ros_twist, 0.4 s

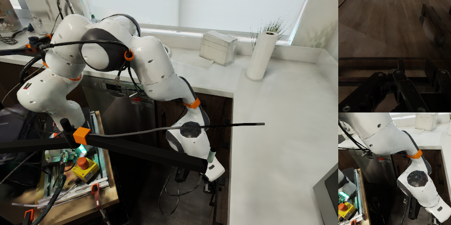R 477 -420 -128, 27 -22 -94, 64 77 0, 35. Camera 157 -695 615, 30 70 -65, 92 -40 0

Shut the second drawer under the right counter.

twist: {linear: {x: 0.001, y: -0.001, z: -0.001}, angular: {x: 0.00, y: 0.00, z: 0.00}}
gripper: {position: 0.035}
